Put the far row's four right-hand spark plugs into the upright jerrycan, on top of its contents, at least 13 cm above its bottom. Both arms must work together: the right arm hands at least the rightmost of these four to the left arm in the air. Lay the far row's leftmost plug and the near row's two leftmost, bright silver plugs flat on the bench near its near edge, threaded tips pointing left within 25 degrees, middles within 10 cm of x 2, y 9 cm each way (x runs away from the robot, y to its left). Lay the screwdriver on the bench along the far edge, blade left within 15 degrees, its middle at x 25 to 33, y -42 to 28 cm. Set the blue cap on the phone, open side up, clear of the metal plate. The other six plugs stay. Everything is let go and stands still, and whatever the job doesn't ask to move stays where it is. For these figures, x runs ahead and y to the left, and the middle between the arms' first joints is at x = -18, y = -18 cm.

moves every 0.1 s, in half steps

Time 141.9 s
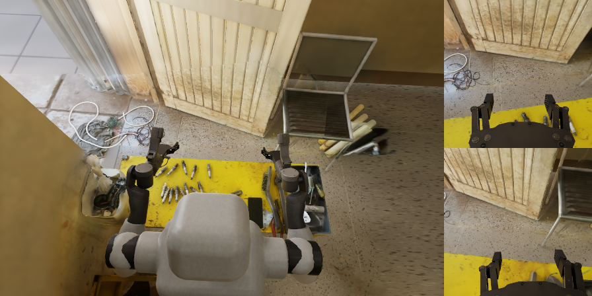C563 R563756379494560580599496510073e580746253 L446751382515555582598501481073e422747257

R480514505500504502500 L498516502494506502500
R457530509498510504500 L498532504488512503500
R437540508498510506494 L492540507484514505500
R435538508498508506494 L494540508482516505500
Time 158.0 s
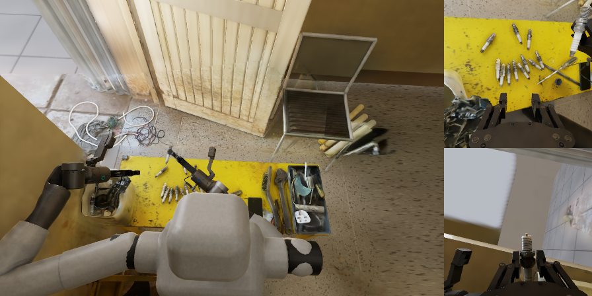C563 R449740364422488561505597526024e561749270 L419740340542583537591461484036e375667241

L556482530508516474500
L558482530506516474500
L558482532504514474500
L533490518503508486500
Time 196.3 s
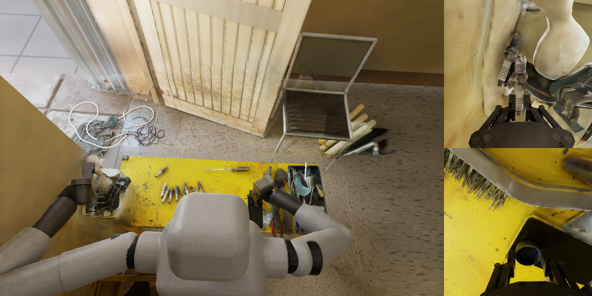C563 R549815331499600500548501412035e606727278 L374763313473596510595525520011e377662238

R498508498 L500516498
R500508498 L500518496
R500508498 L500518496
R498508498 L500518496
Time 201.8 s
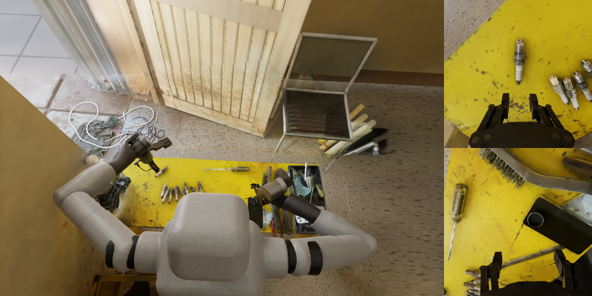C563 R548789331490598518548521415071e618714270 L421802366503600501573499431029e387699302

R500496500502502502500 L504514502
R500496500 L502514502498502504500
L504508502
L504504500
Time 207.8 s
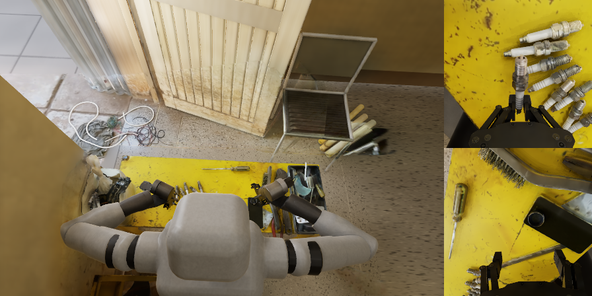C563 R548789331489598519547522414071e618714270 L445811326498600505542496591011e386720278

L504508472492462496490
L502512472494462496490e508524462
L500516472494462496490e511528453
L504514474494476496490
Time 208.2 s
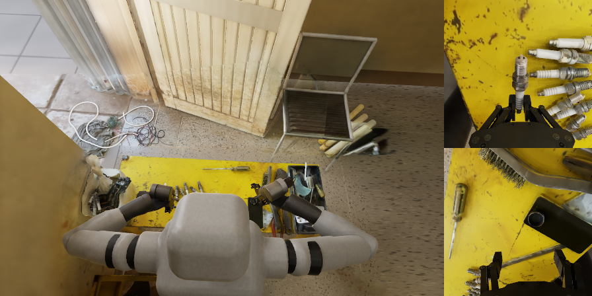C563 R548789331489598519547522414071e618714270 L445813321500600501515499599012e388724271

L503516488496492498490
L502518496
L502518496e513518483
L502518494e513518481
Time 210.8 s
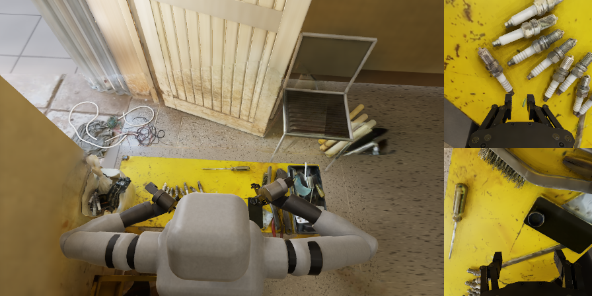C563 R548789331489598519547522414071e618714270 L450812323501599517563486576022e386722270

L491502513506538506500
L491500515506538506500
L489500515503538508500
L487500519503538508500
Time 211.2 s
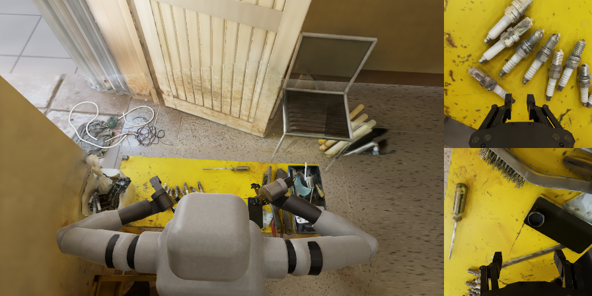C563 R548789331489598519547522414071e618714270 L449812326502598520583488555022e384718273

L485498521503536508500
L481494521505536510500
L479492521505538512500
L477492521503538512500
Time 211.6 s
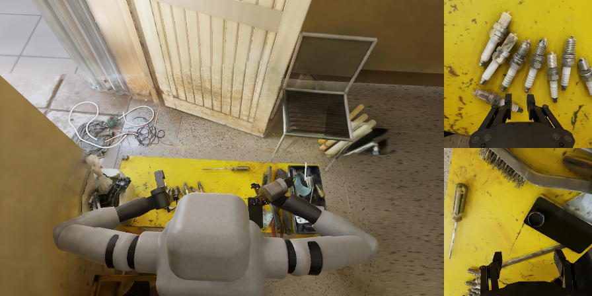C563 R548789331489598519547522414071e618714270 L445811330500597522595493530022e383715276

L476490525503536512500
L470486526505534516500
L470484526505534516500
L470484524505532516500
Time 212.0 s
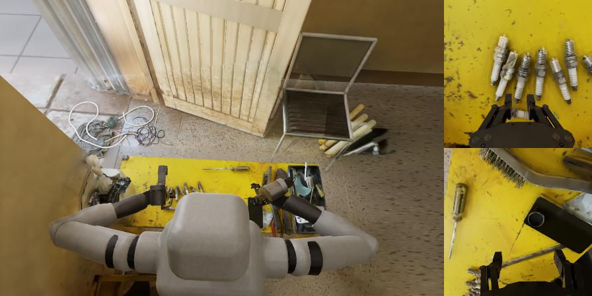C563 R548789331489598519547522414071e618714270 L440808334496597526600503505022e381712278

L472484524507528514500
L481486517505520510500
L483490513503514508500
L487492511503512508500
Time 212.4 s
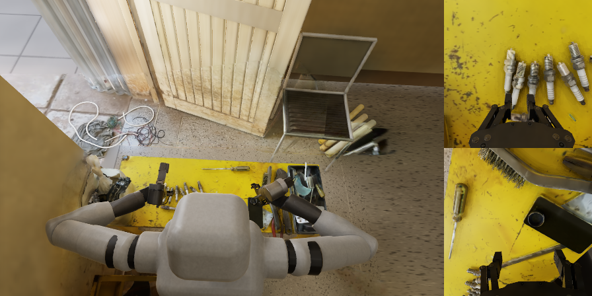C563 R548789331489598519547522414071e618714270 L436806338492595530599511492022e380710278

L487492509503512508500
L487492509504510506500
L487492509504510506500
L489492509504510506500
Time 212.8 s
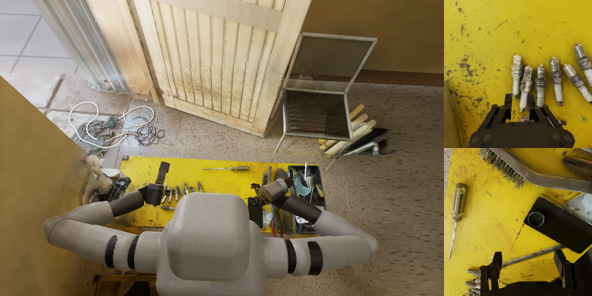C563 R548789331489598519547522414071e618714270 L433804340490594533598516485022e380708278

L494494506502508504500
L496498504
hold
hold
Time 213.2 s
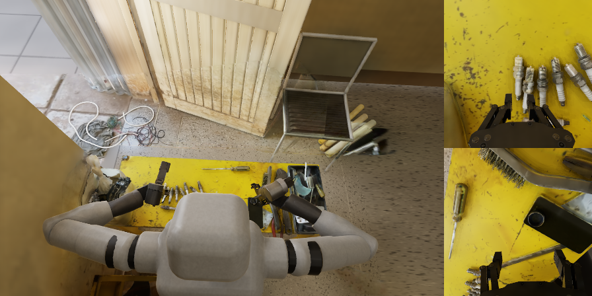C563 R548789331489598519547522414071e618714270 L433804340490594534597517482022e380708279

hold
L501506520
L504512540
L505522548
L501532546
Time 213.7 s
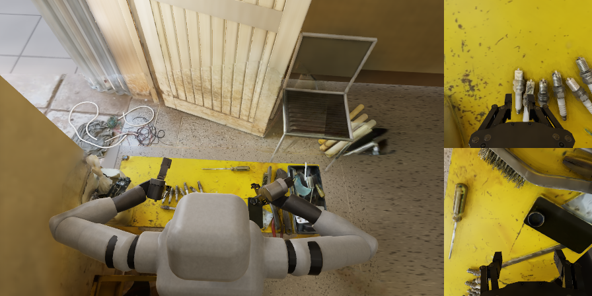C563 R548789331489598519547522414071e618714270 L434807347490594534597517482022e382711281

L498542534
L495548524
L495546516
L493540514
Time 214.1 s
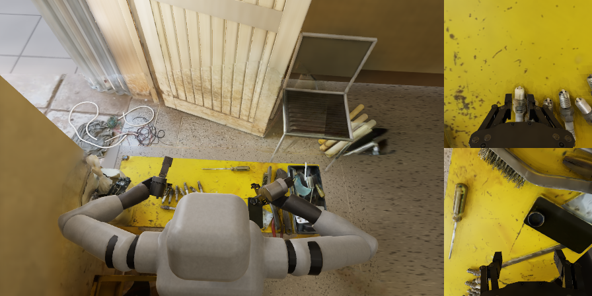C563 R548789331489598519547522414071e618714270 L433816352490594534597517482022e386716284

L497526510
L498514506
L500506502500500500478
L500502502500500500478
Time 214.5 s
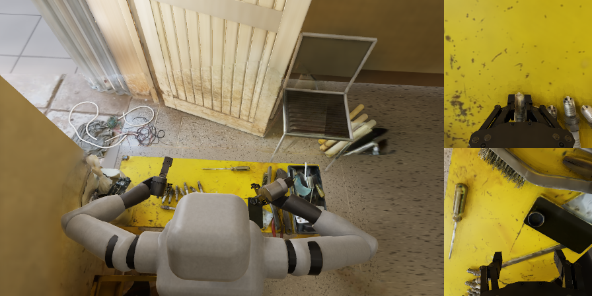C563 R548789331489598519547522414071e618714270 L432819353490594534597517482014e387717285

L502502502500500500487
L502502500500500500487
L500470498500500500487
L500440498
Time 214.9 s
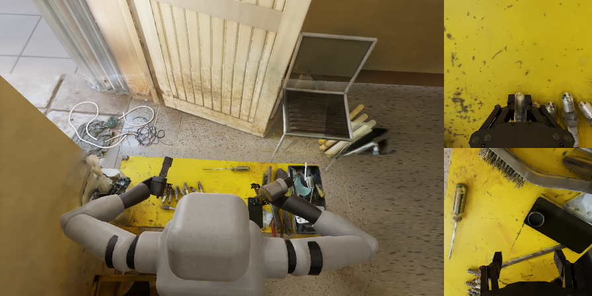C563 R548789331489598519547522414071e618714270 L432816352489594533597517482014e386716284

L502410506
L501400508e477472483
L501436508e487486485
L502478504
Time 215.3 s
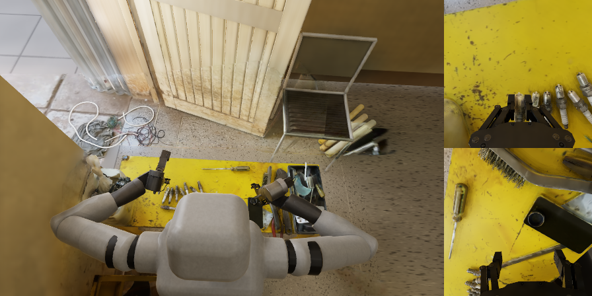C563 R548789331489598519547522414071e618714270 L432801353490594534597517482014e382711282

hold
hold
hold
L507506476498486496490
L515510451495472490490
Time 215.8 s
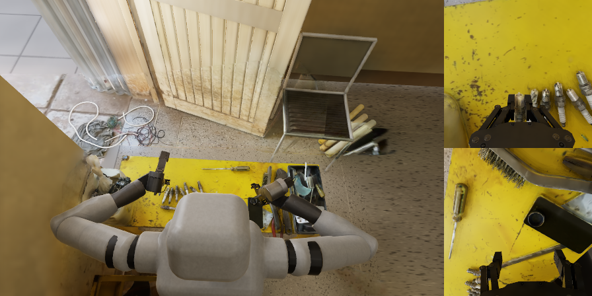C563 R548789331489598519547522414071e618714270 L433802350489594532598515489014e382712281

L518514437493468488490
L514512441495466490490
L511512445497464490490
L511512447499464490490
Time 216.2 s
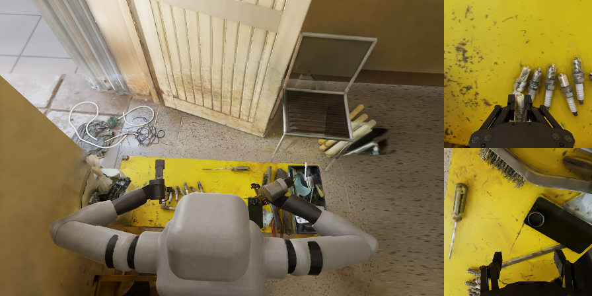C563 R548789331489598519547522414071e618714270 L436804339489596527599507514014e382713277

L507512448499464492490
L505510450498464494490
L505510454500462494490
L507510454500462494490
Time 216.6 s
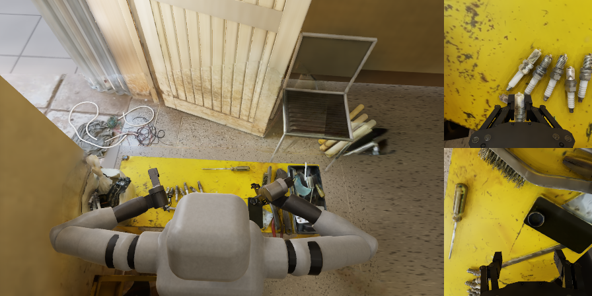C563 R548789331489598519547522414071e618714270 L436806330487596524591503541014e382715273

L505510454500464494490
L503508458502464496490
L500508460502462498490
L502508462502462496490
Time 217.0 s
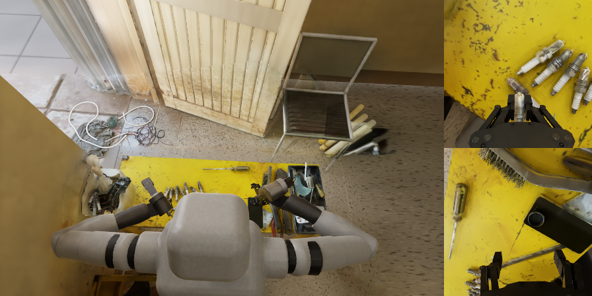C563 R548789331489598519547522414071e618714270 L436808322483596522579500561014e383717270

L500508464502464498490e502504496
L496508464500464500490e504504500
L498508468500464500490
L498506470502462500490
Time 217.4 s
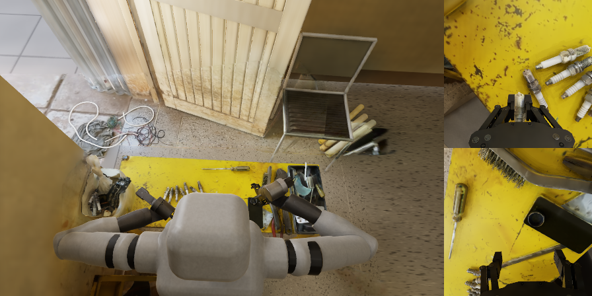C563 R548789331489598519547522414071e618714270 L434809315477596517557499582014e384718269

L496508470502462500490
L494508470502464502490
L492510471500464502490
L489508479502464504490
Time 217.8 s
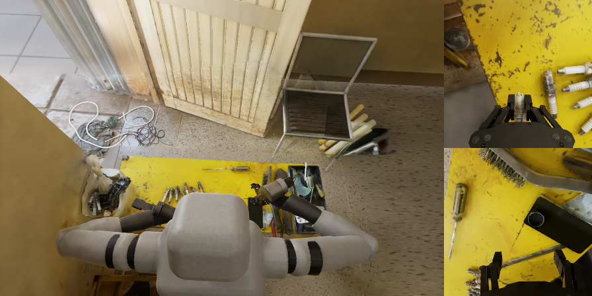C563 R548789331489598519547522414071e618714270 L433811308473596510532499595014e384719271

L487514481502464504490
L489518483500468504490
L493514490498478504490e507506512
L498516498500492502490
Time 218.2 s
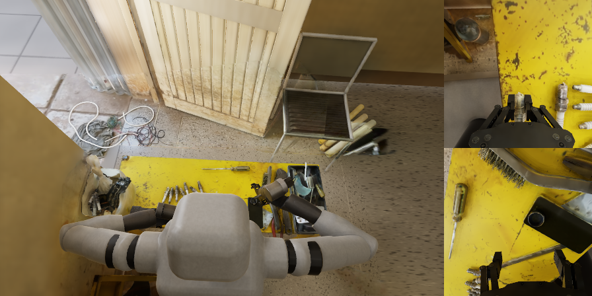C563 R548789331489598519547522414071e618714270 L431813305469595504513500599014e385720275

L500516506
L500518500
L500516500
L502516500
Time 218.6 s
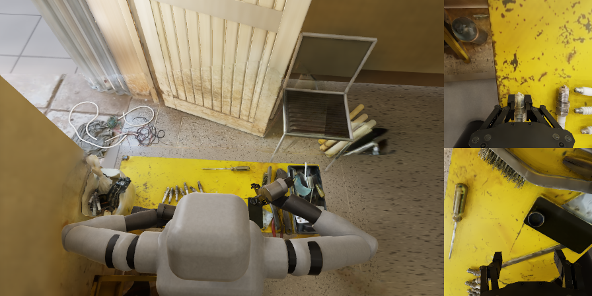C563 R548789331489598519547522414071e618714270 L431817306469595505513499599014e387721275

L500516500
L500510500
L500504500500500500514
L502500500500500500513
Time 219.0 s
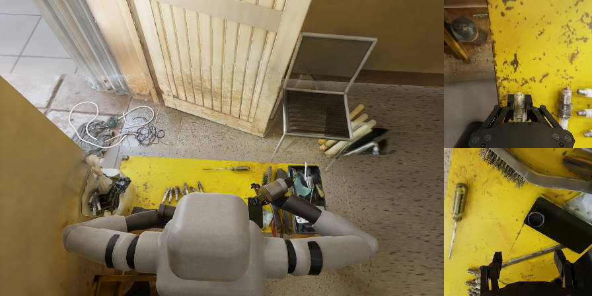C563 R548789331489598519547522414071e618714270 L431818306469595505513499599019e387722274

L502500500500500500510
Le497494512
Le497494512
L498498504
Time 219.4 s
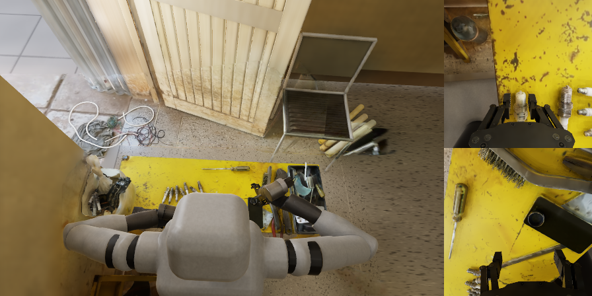C563 R548789331489598519547522414071e618714270 L431818306469595505513499599026e387722275

hold
hold
hold
hold
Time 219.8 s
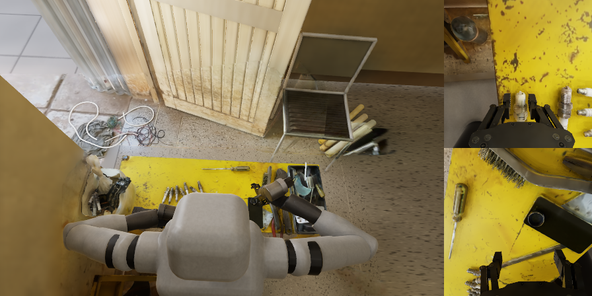C563 R548789331489598519547522414071e618714270 L431818305469595505513499599026e387722276

hold
hold
hold
L500466500500502500500
L500432500
